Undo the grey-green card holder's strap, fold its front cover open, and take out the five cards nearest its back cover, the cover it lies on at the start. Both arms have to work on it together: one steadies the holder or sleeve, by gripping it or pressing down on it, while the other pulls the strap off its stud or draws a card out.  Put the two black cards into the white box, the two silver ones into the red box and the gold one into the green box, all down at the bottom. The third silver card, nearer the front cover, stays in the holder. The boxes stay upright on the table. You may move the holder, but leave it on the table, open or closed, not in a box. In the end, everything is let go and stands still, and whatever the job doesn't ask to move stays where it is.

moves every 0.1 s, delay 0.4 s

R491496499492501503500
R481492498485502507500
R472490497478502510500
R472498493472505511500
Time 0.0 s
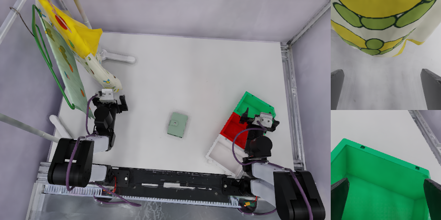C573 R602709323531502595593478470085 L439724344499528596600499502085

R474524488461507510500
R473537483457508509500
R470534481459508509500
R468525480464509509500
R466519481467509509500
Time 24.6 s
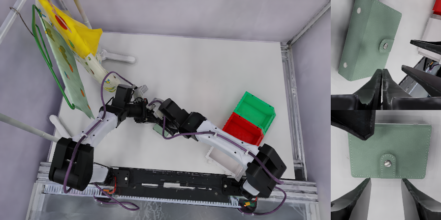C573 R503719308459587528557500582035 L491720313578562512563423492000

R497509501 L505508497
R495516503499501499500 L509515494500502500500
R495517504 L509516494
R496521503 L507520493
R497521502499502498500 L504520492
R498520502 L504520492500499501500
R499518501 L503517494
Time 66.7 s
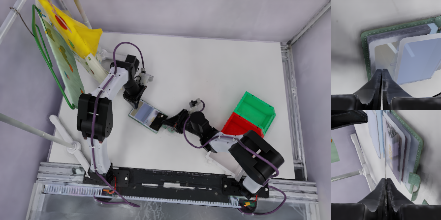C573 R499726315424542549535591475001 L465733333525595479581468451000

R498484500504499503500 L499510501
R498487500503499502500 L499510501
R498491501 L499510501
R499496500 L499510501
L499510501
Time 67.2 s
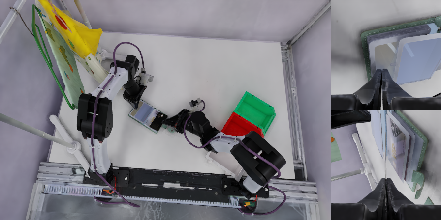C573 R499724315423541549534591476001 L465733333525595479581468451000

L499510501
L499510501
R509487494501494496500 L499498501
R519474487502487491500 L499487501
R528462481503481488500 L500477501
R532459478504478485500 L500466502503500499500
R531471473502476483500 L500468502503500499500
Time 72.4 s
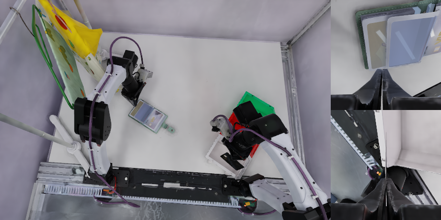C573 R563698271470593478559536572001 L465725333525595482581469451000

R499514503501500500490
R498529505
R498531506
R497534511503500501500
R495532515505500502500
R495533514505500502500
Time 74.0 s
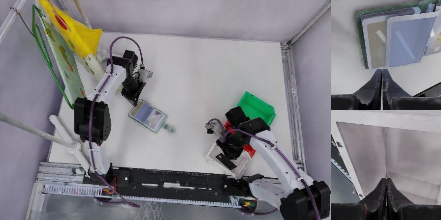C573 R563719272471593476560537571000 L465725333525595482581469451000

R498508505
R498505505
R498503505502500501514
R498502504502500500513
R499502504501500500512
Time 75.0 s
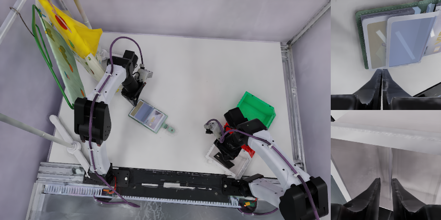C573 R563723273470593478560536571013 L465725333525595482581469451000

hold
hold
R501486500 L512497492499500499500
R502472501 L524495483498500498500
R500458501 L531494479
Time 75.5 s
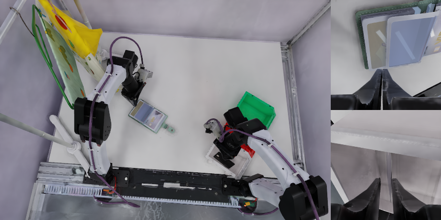C573 R562723274470593479560536572013 L465725333526595482581469451000

R498448502501501501500 L533491479500500497500
R498445499500502501500 L532487483502499496500
R500458494 L521487491503498497500
R491468498497509503500 L519493493504498498500
R482476504495517506500 L521500492503498498500
R472482512496524508500 L524506489503499499500
R465487519496527511500 L527506489503500498500
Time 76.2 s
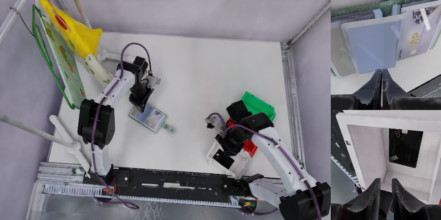C573 R561710277470593481560534572013 L474726325526594477580465451000

R462493523496529512500 L521501495504499498500
R459495527497529513500 L513496500504499498500
R458496530498530513505 L508493503504498498500
R458496530499530514505 L505492504504499498500
R457498529498529514506 L504492503504499498500
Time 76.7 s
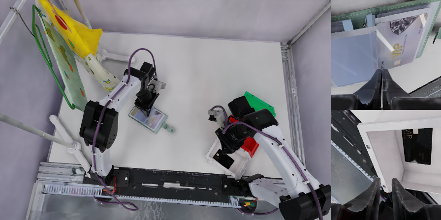C573 R557705279465592483571538559013 L480729321526594476581465452000

R457498528498529514500 L503492502503499498500
R457497529498529514500 L503492501503500499500
R457497531499529514500 L503494500
R456497532499529514500 L502498500
R455498534500529514500
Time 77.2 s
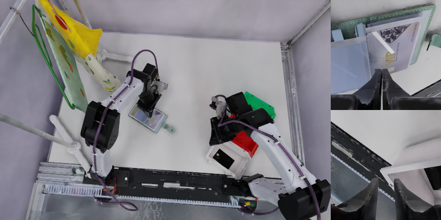C573 R545706289451587497584548526019 L482730321527594478581465452000

R454500537500529513500
R455503540501529512500
R464501535502523510500
R465503535503520509500
R465505536504519509500
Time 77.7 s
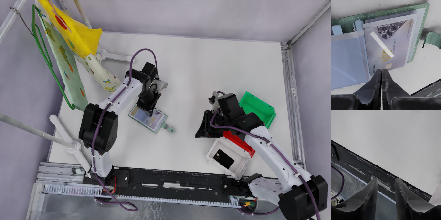C573 R533708297443582511582557494020 L483728321528594480580465452000

R460509537504518508500
R459514536504517508500
R461512536505515507500
R465507535506513507500
R469502532507511507500
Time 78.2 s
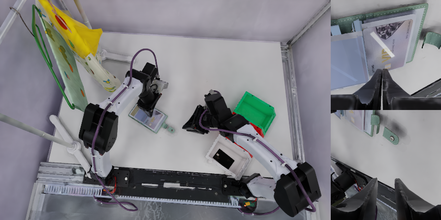C573 R521714306442578523573562472020 L483728321528594480580465451000

R475492528508508507500
R476488526509506507500
R477487524509504507500
R477489523508503506500
R479491520507501505500
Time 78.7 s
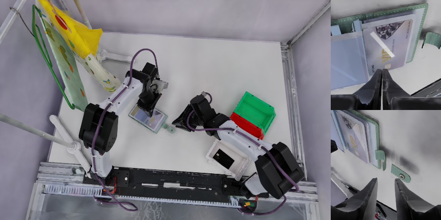C573 R511725313445579528567562459020 L483728321528594480580465451000

R481490518507501504500
R481488517508501505500
R481488517508501505500
R481489516507500505500
R483488516507500504500
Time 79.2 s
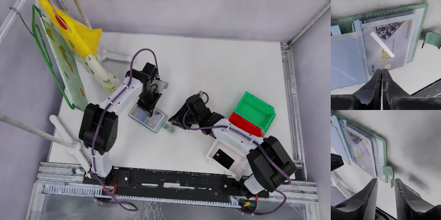C573 R508728316445577531564563457020 L483728321528594480580465451000

R485485515507500504500
R487483513507500504500
R487483512507500504500
R488484512507500504500
R488484512507500504500
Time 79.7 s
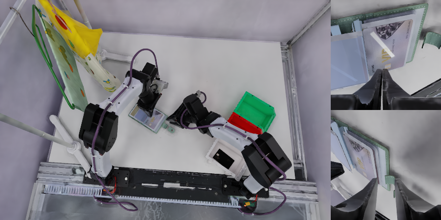C573 R506730318445577532564563456020 L483728321528594480580465451000

R489485510507500504500
R493490507505500503500
R497495503
R499498501
hold
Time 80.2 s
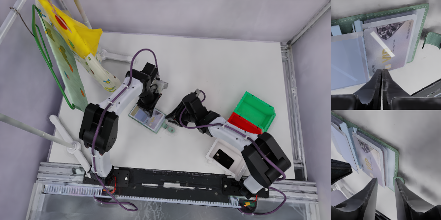C573 R504728320444575535562566458020 L483728321528594480580466451000

hold
hold
hold
R498500501 L499506500
R495500502 L498512500
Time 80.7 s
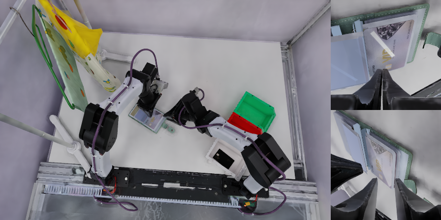C573 R502726321442572537561569461020 L483728321528594480580466452000

R491499503 L496515501500501500500
R490500504 L494517499
R493504502 L491515498
R498507500498500498500 L489512499
R502508499497501497500 L490512499
R502507499497500498500 L491513498
R502506499497500498500 L493514496
R502507498497500498500 L493515494
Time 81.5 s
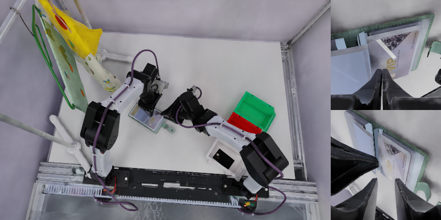C573 R499724323441571538560571462020 L483731323528594481580466451000

R503507497497500498500 L493515494
R503505498 L494515495
R502502499 L494513495
L494513495
L493513494
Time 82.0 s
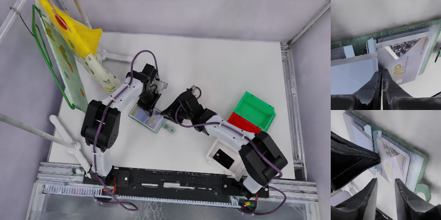C573 R499725323442572538561570461020 L482733323528594481580466450000

L493513494
L493512494
L493512494
L493512494
L494511494498502502500
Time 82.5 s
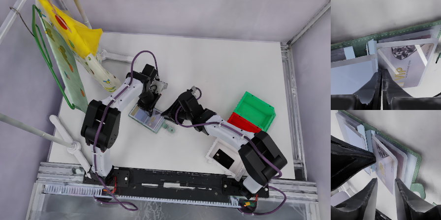C573 R499726322443573537562568460020 L482734323529594481580466450000

L494511494498502502500
L494511494498502503500
L494511494498502503500
L494511494498502503500
L494511494498502503500
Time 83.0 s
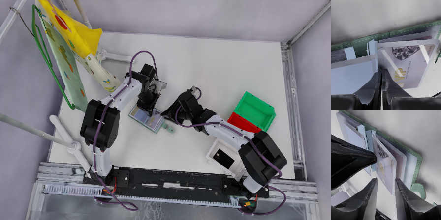C573 R499726322443573537562568460020 L482734323531593481580464452000

L494511494498502503500
L494511494498502503500
L494511494498502503500
R499503501 L494511494498502503500
R499506502 L494511494498502503500
R499506502 L494511494498502503500
R498505503 L494511494498502503500
R496503504 L494511494498502503500
R496501504 L494511494498502503500
R496500504 L494511494498502503500
R497498503 L493511494498502503500
R498497503 L494511494498502503500
R498497503 L494511494498502503500
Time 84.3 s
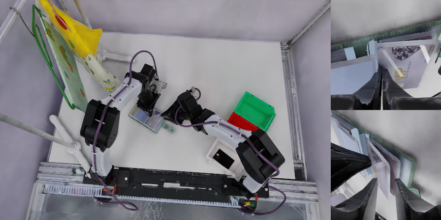C573 R499728322443574536562567459020 L482734323531593481580464452000

R498497502 L493511494498502503500
R498498501 L493511494498502503500
L494511494498502503500
L494511494498502503500
L494511494498502503500
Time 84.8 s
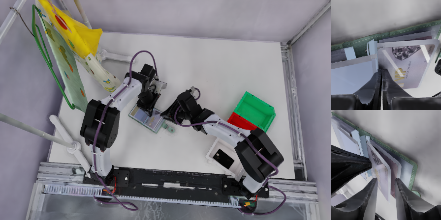C573 R499729323443574536562567460020 L482734323531593481580464452000

L494511494498502503500
L493511494498502503500
L494511494498502503500
R500502500 L494511494498502503500
R498504500 L494511494498502503500
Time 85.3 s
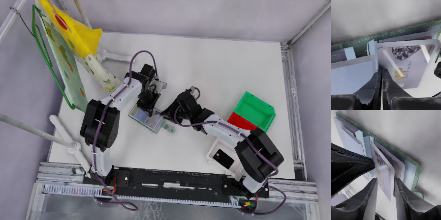C573 R498728324442573537561569461020 L482734323531593481579464451000

R497506500 L493511494498502503500
R496508500 L494511494498502503500
R495506500 L494511494498502503500
R494503501 L494511494498502503500
R493498501 L494511494498502503500
R492495502 L494511494498502503500
R493496501 L493511494498502503500
R494498499 L494511494498502503500
R495498499 L494511494498502503500
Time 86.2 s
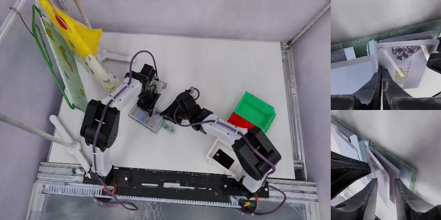C573 R498731324443573537561568460020 L482734323531593481579464451000

R496498498 L494511494498502503500
R496498498 L494511494498501503500
R496498498 L494511494498501503500
R496499498 L494511494498501503500
R497499498 L494511494498502503500
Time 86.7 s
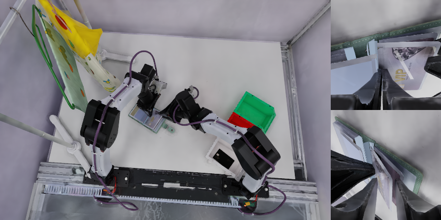C573 R497730325442573537561568460020 L482734323531593481579464451000

R498500499 L494511494498502504500
L494511494498502504500
L494511494498502503500
L494511494498502503500
L495511494498502503500
L494499496498502503500
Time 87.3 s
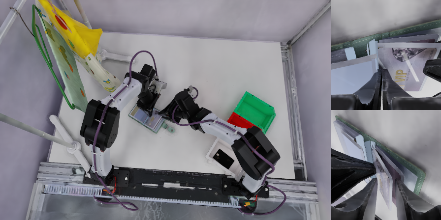C573 R496730325443573537561568460020 L482734323531593481579463451000

L495488499498502503500
L495476501498501503500
L496466505499501503500
R502500501 L498467504
R503501501 L498474502
R503501501 L483479502500500502500
R503501501 L469479507500500503500
R503501501 L467478511502500503500
R495497500 L464481517503500502500
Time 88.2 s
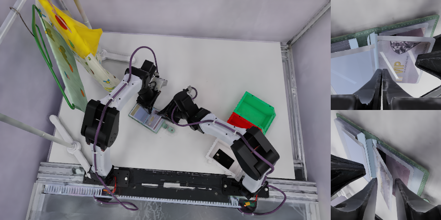C573 R495729324442573537561568460020 L482730325529594481579465450000

R488494500 L464485519502502501500
R486493500 L471487516502503501500
R482489501 L477497512
R483489502 L485507505
R482490506498501497500 L494504501
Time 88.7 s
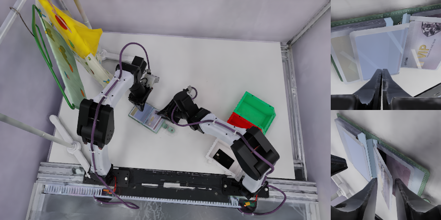C573 R495729324442573537561569461020 L473728328526594480581467452000

R481492509498501496500 L497501500
R481499509498501495500 L498502499
R481506508497501495500 L499504499
R485515506497502495500 L499508498
R487521503496502495500 L499510498
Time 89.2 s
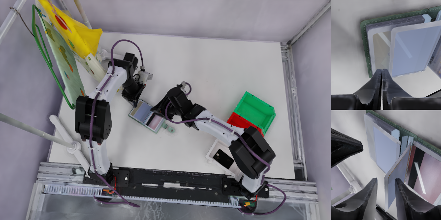C573 R486722328439570538559572463020 L465730333525595481581469450000

R489523503497502495500 L499510498
R489522504498501496500 L499510499
R499508498499501496500 L499508498
R509495492499501497500 L499507497
R521489481502501501500 L499507497
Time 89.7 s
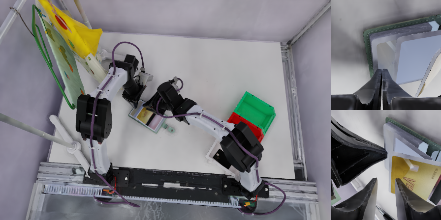C573 R478723332440570538559571462020 L464733333525595481580469449000

R529489473504501504500 L499507497
R527485474506501506500 L499507497
R521484480508501509500 L499507497
R513485487509501511500 L499507497
R512486488509500511500 L499507497
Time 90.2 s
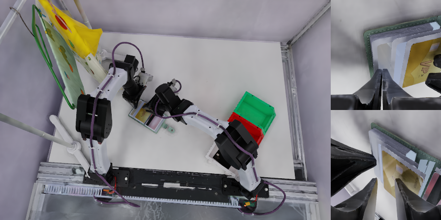C573 R479728330441573536561569460020 L464733333525595481580469449000

R509484491508500510500 L499507497
R504479496508500510500 L499507497
R498480500507500508500 L499507497
R495483503505500506500 L499507497
R494488504504500505500 L499507497
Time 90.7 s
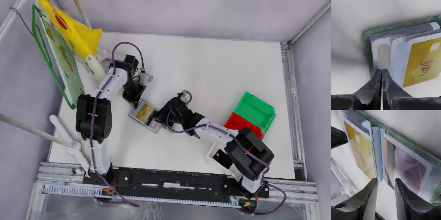C573 R489731321438568539557573463020 L464733333525595481580469449000

R494493504503500503500 L499507497
R493496504502500502500 L499507497
R494499503 L499507497
R495500502 L499507497
R496500501 L499507497
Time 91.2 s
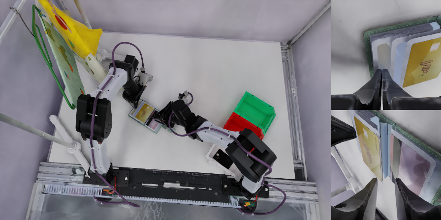C573 R488728321434562543552579466020 L464733333525595481580469449000

R496499500 L499507497
R496498500 L499507497
R496498500 L499507497
R496498500 L499507497
R497498500 L499507497
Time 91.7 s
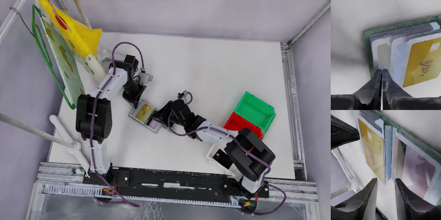C573 R487728322434561543551579467020 L464733333525595481580469449000

R497499499 L499507497
L499507497
L499507497
L499507497
L499507497
L499507497
R499501503 L499507497
